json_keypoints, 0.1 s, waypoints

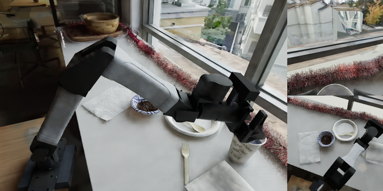R 619 -62 139, 98 -10 -15, -10 -99 0, 74. Camera 230 -385 507, 14 80 -58, 99 -15 4
{"arm": {"points": [501.4, -50.1, 157.0, 624.3, -15.7, 139.4, 614.6, -108.9, 139.1]}}

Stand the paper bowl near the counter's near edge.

{"arm": {"points": [500.0, -51.0, 151.5, 622.2, -15.3, 131.3, 613.3, -108.9, 131.2]}}
